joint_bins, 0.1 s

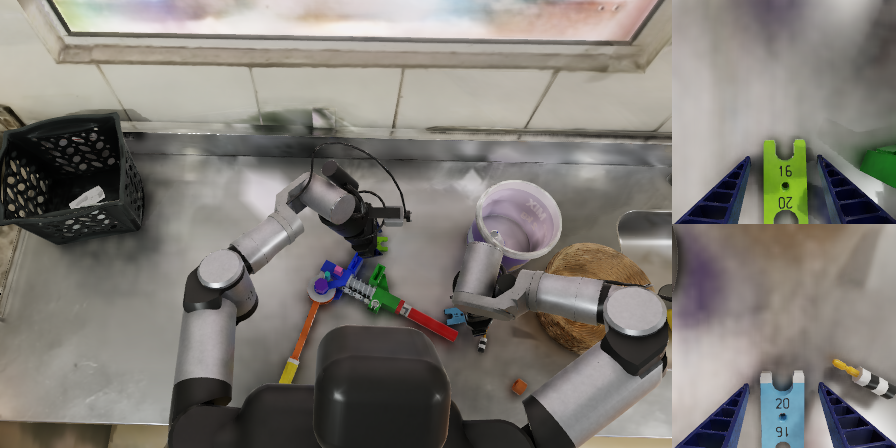R joints -96 -77 102 -124 102 -71 -119, 305 -292 14, 6 -29 -96, -98 -19 0, 60. L joints -82 23 -62 -51 96 63 141, 471 -80 16, 1 -53 -85, -100 -1 0, 59. Camera 7 32 1181, 40 0 -92, 3 -100 1

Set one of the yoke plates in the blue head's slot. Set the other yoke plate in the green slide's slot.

128 128 128 128 128 128 128 138 128 128 128 128 128 128 128 137
